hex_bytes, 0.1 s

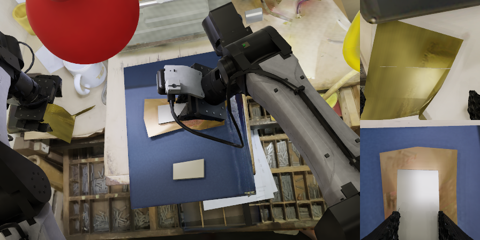R -82 566 240, -69 72 -6, -7 2 100, 35. L -432 664 295, -8 100 2, 15 0 99, 93. Camera 710, -14 92 35, 99 15 0

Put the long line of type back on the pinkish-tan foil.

800800800800800800AAD80080080080080080000A
